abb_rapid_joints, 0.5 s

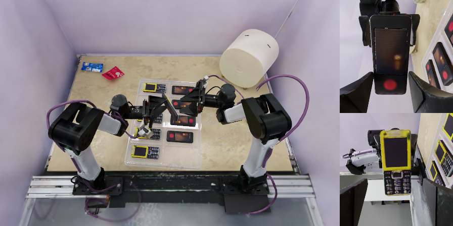R joints 14 112 42 68 -68 90, 313 -50 163, 14 99 -1, -3 -1 -100, 87. L joints -21 104 32 71 67 91, 311 30 161, 2 -100 -2, -3 2 -100, 55. Camera -111 11 859, 48 -1 -88, 0 -100 1
T_ROB_R: MoveAbsJ [14.1,111.9,42.3,68.2,-68.0,89.8], vmax, fine, tool0;
T_ROB_R: g_MoveTo 87.2;
T_ROB_L: MoveAbsJ [-21.3,104.4,31.7,71.0,67.4,90.6], vmax, fine, tool0;
T_ROB_L: g_MoveTo 55.0;

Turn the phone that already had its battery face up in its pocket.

T_ROB_R: MoveAbsJ [14.1,111.2,42.3,67.8,-67.8,89.9], vmax, fine, tool0;
T_ROB_L: MoveAbsJ [-21.4,104.6,32.0,72.4,66.4,89.7], vmax, fine, tool0;
T_ROB_L: g_MoveTo 41.2;
